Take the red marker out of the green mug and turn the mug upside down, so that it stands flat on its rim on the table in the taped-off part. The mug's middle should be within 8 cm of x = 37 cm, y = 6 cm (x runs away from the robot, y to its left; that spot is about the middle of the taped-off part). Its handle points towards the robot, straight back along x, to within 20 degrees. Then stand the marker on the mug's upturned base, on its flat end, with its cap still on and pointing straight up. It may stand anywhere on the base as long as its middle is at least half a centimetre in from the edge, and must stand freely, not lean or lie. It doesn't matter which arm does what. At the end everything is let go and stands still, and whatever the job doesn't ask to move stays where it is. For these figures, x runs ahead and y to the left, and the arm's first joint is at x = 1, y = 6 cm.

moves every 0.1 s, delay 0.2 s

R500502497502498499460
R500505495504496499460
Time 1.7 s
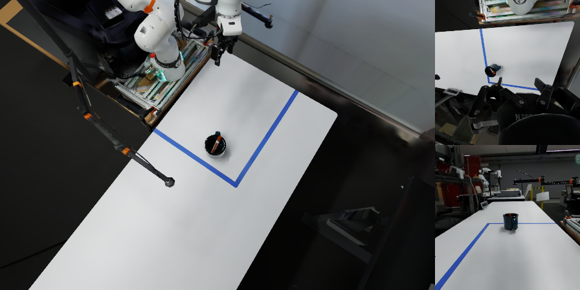C574 R512737406494597475558524578088e409664477

R499511488506491499460
R499517482508486498461
R499524475509481499471
R498529470509477500481
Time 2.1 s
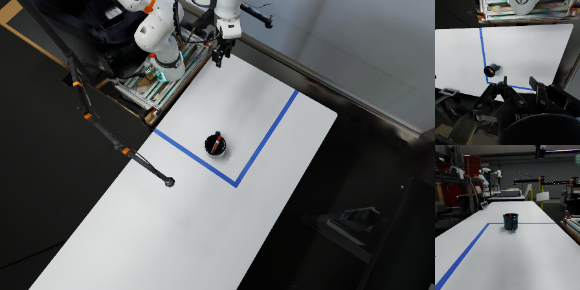C574 R511739403496598479554520582055e409663475

R498531467508475500492
R499532466507474500500
R499532465507473500500
R499532465506473500500
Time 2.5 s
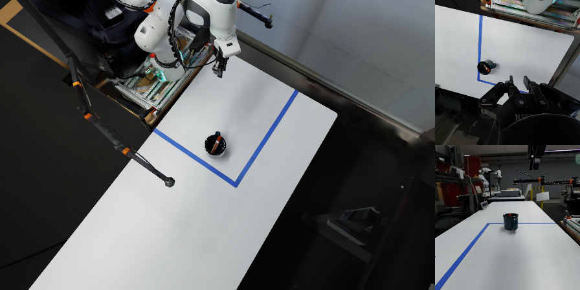C574 R510747394501599488534511593036e412659469

R499532464506473500500
R499532464506472500500
R500532463505472500500
R501530462505472499500
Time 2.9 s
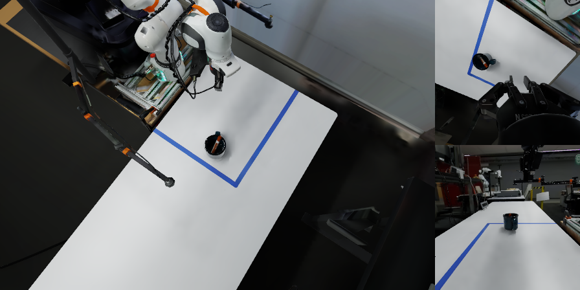C574 R508757385504600496508504600036e417654460

R501529460503473500500
R501529458501473501500
R501529457499473502500
R500530456498472503500
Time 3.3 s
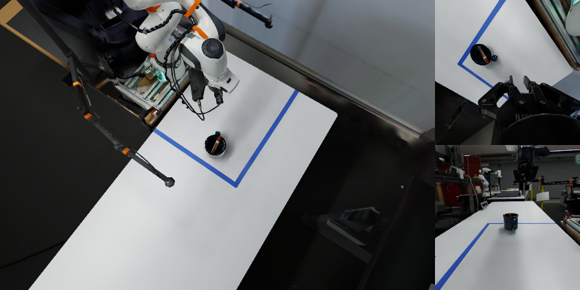C574 R507767375506600502481499598036e425650449

R500530456497472503500
R499530455497472503500
R499531455497473503500
R500532454498473503500
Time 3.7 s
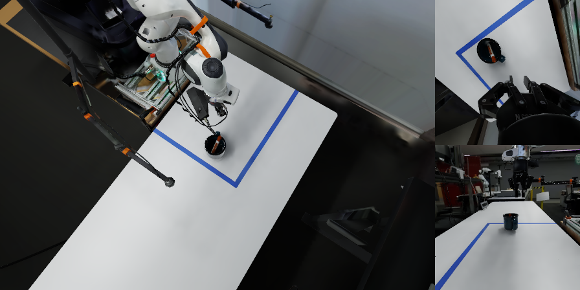C574 R505776365504600502455500589036e435648439

R502523465499481502500
R502522465499482502500
R503521467498483501500
R502520467498483501500
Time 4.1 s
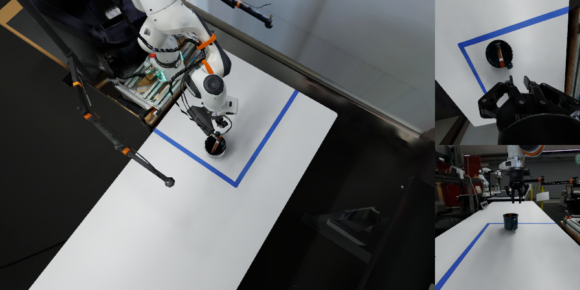C574 R504784355501600502436499577036e448648431

R502514474498488501500
R502512477498490501500
R503510479499491500500
R503509480499492499500
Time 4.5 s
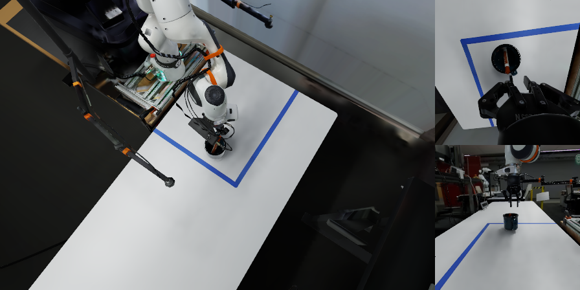C574 R503790349500600501425499567036e458650427

R502508481499493499500
R501507482498494500500
R501505484499495500500
R501504485499495500500
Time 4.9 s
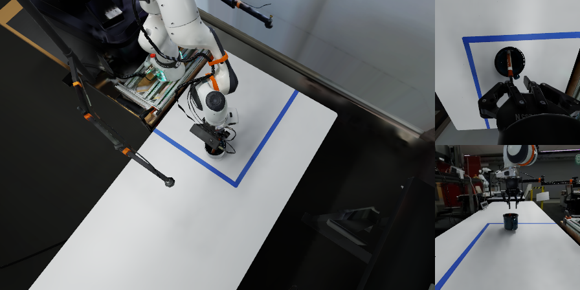C574 R503793346500600501421499562036e463651425

R501504485499495499500
R501504485499495499500
R501503487499497499500
R502501489
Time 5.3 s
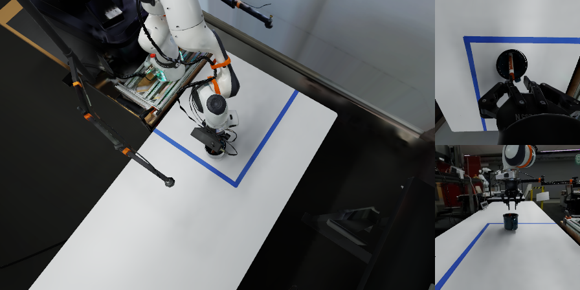C574 R503795344499600501419499558036e466652423

R503500492
R503498493
R503498494
R504498494
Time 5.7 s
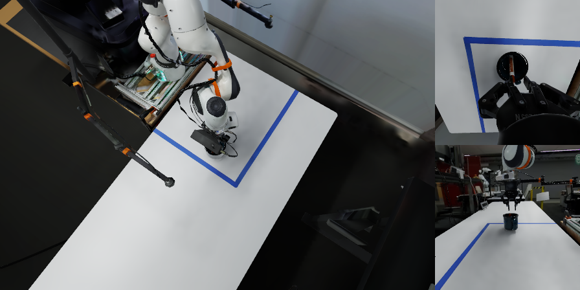C574 R503796343498600501418498557036e468653423

R503498495
R502499496
R501500498
hold
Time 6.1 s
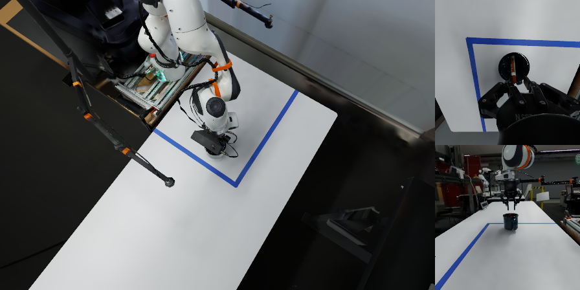C574 R503795341500600500418500557036e468653422

hold
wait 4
R501504499
R502509497
R502520496
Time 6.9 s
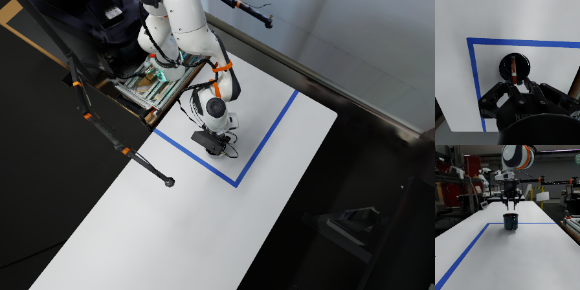C574 R504795341500600500418500557036e469653422

R501527496
R500529496
R500527496
R500523496
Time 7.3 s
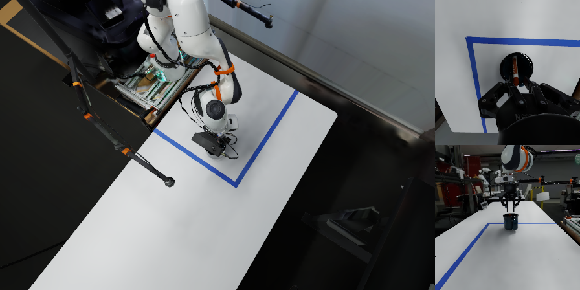C574 R504801341501600500418501557036e473655420

R500518496
R500514497
R500509498
R500508498
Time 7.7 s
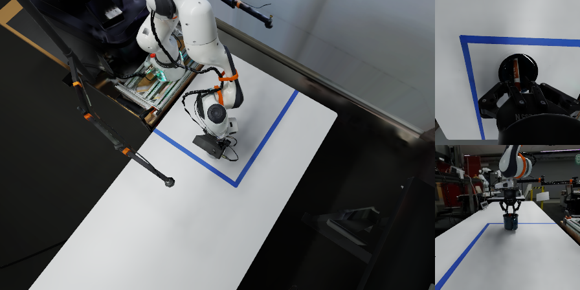C574 R504808340500600500418500557036e478658416

R501507498
R501508498
R500507499
R500506499
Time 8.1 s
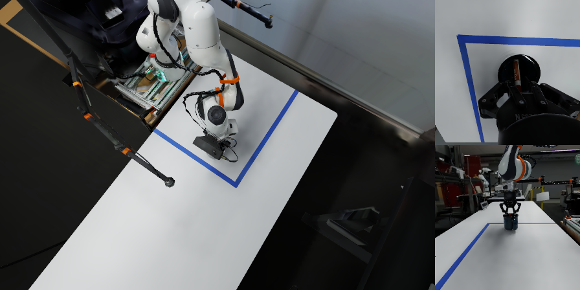C574 R504810340500600500418500557036e480660415

R500504499
R501502499
hold
hold
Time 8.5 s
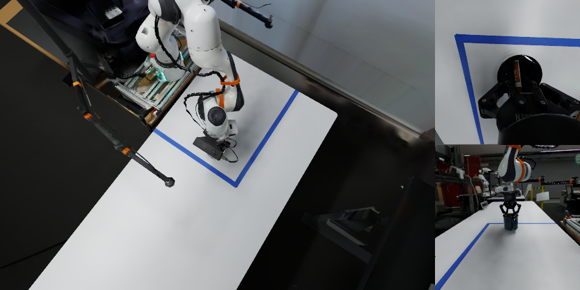C574 R504812340500600500418499557036e481661414

R500499499500499500464
R500499499500499500464
R500499499500499500467
R500500500500499500477
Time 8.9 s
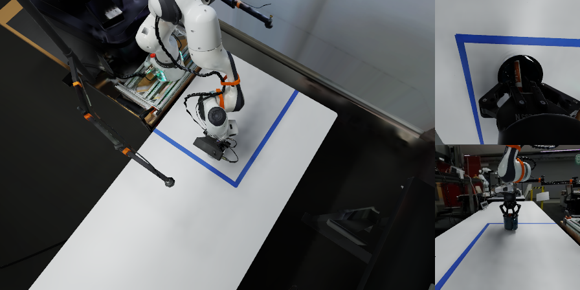C574 R504811340500600500418500557023e481661414

R500500500500500500483
R500500500500500500483
R500500500500500500483
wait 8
R501495502
R501491503
R503476505501500499490
R504461507503500498490
R504441508507501496490
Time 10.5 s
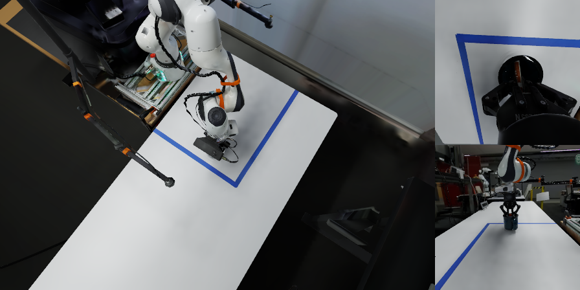C574 R505811339500600500417500556017e479660415

R503425510510501493490
R510422510513502492490
R517424511514502491490
R528445511514502492490
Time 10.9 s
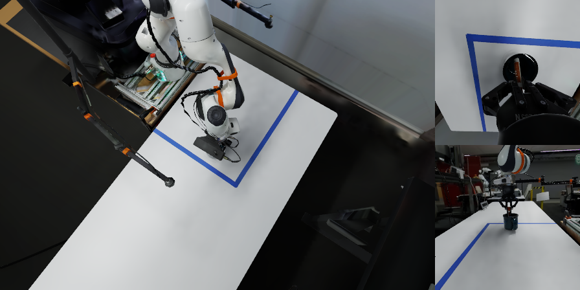C574 R507795339505600506417501555017e472655419

R536466509513501494490
R541483508513501495490
R546496507512500496490
R548503503512500496490
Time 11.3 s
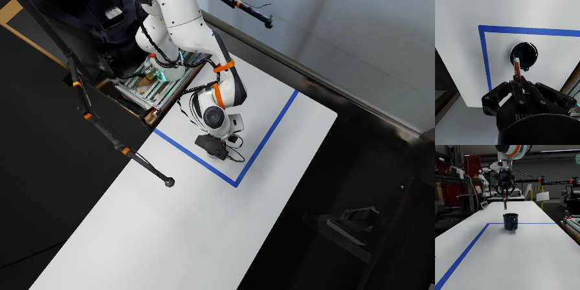C574 R517780340515597517417503556017e466653421

R549507501512499496490
R536507499509499497490
R536506498509499497490
R539504499510500497490
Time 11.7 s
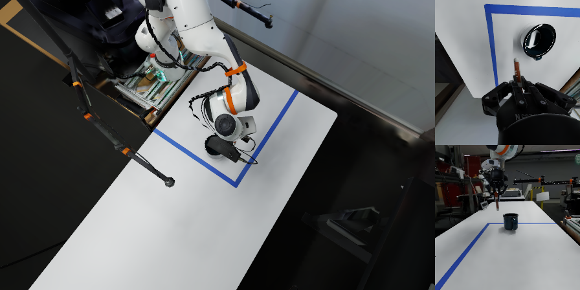C574 R531780341520595525418502557017e473656418

R545502500511500495490
R536501500509499497490
R537502500509499497490
R540503500510499496490
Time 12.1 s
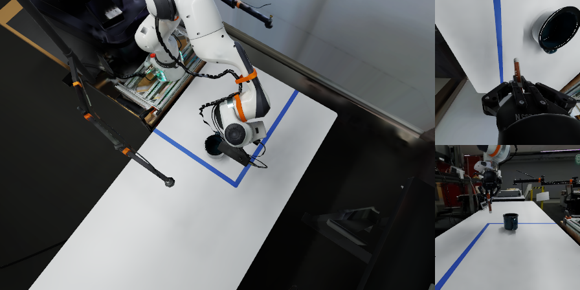C574 R543781341525591533418502557017e480661412

R546502501511499495490
R536502500509499497490
R535510500510499497490
R537516500511500496490
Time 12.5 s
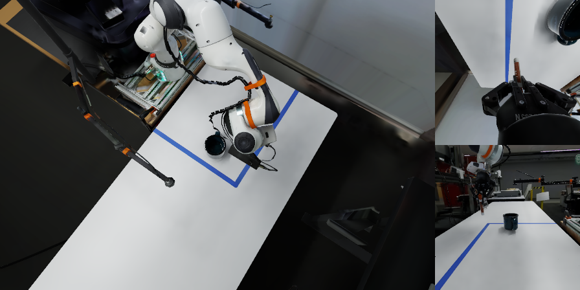C574 R554781341529588539418502557017e485666408

R536519501511500496490
R531529500510499496490
R527537500509499497490
R524542501509499496490
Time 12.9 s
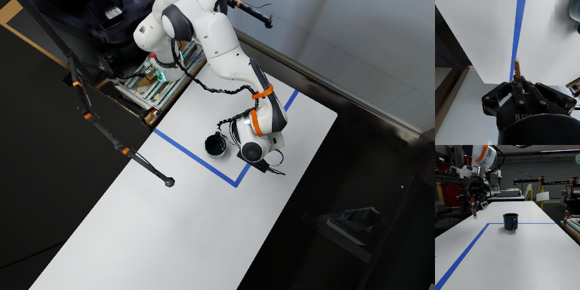C574 R563786340533583545418502557017e489673402

R521543502509499497490
R517539502508498497490
R514532501507498497490
R513525501506498498490
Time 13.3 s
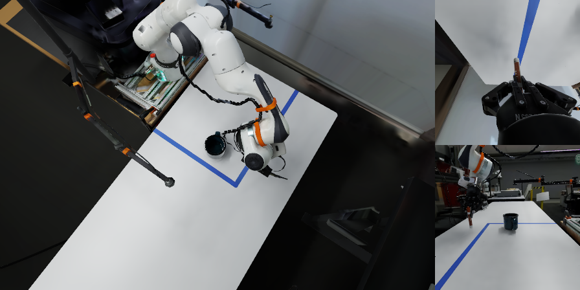C574 R569799340536579550418501558017e494683396

R510515502505498498490
R508511503504498499490
R506509504503499499490
R505509504503499500490
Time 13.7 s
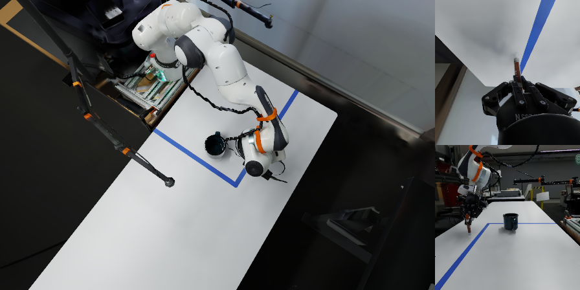C574 R571807340538576553418501557017e495690392

R504509505503499500490
R504510504503499500490
R503508504503499500490
R503508504
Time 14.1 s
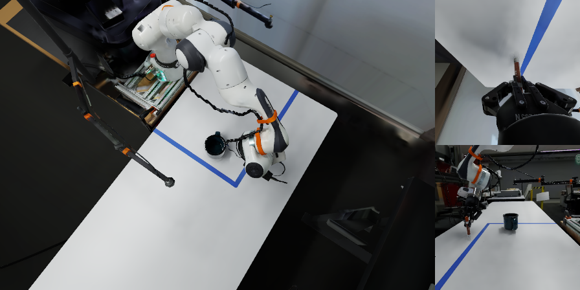C574 R572809340538576553418501557017e496692391

R502508504
R502506504
R502504504
R502504505
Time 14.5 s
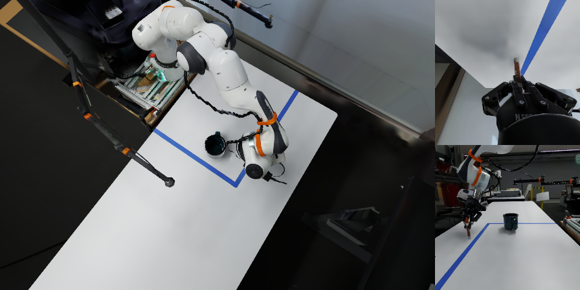C574 R572811340538575554418501557017e496694390

R502504505
R502504505
R501504505
R500504504
R500504503
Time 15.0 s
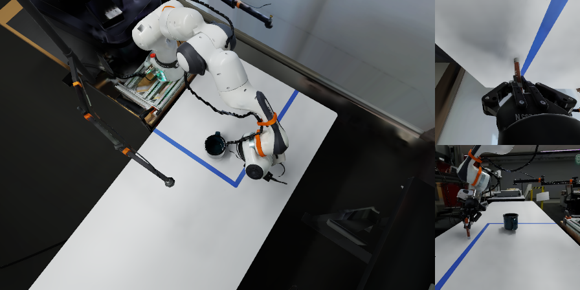C574 R573811340538575555418500557017e496694390

R499504502
R499504502
R498504501
R498504501
